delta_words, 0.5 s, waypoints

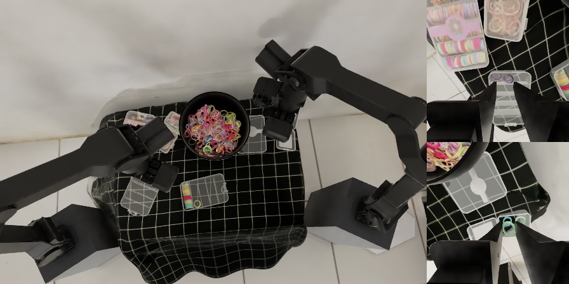R 173 761 287, -2 100 1, 38 0 93, 14. L -176 773 145, -1 100 7, 91 3 -41, 25. Camera 829, 0 96 27, 100 0 0

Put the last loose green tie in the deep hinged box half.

R right 15 down 9 away 1 tipright 1 close 6 L right 1 down 1 tipaway 0 open 1
